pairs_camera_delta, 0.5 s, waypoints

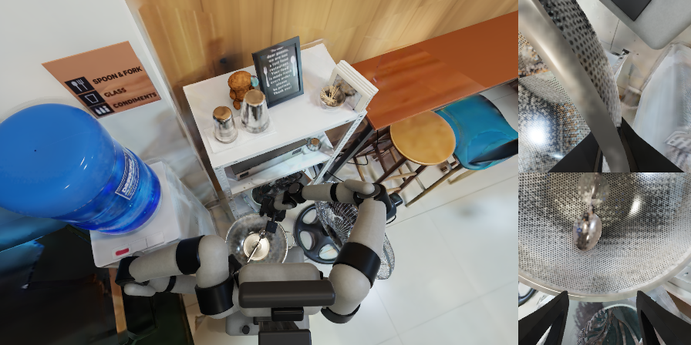R 38 195 1149, -29 54 79, -94 -33 -12, 55. L -112 393 1160, 19 0 98, -75 65 14, 11. Camera 680, 1 -36 -93

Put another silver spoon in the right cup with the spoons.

R: position x=-34 y=+74 z=-14 rotation rx=-15.1 ry=+10.7 rz=+8.6 grip=+1 | L: position x=-1 y=-1 z=+0 rotation rx=-0.3 ry=+0.0 rz=-0.2 grip=-11
